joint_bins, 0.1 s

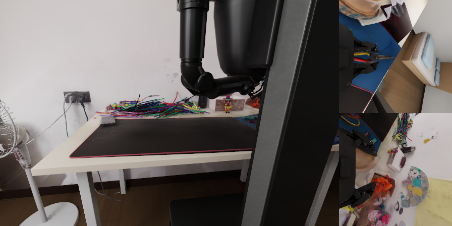R joints 32 -9 -59 -140 -1 42 77, 274 -446 238, 75 29 -59, 39 -92 4, 92. L joints -11 0 -69 -93 -39 15 -79, 42 -251 51, -55 -48 -69, -61 79 -6, 25. Camera -512 370 291, 95 -12 -29, -13 -99 0

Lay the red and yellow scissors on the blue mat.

128 128 128 128 128 128 128 255 122 128 122 133 134 128 134 0
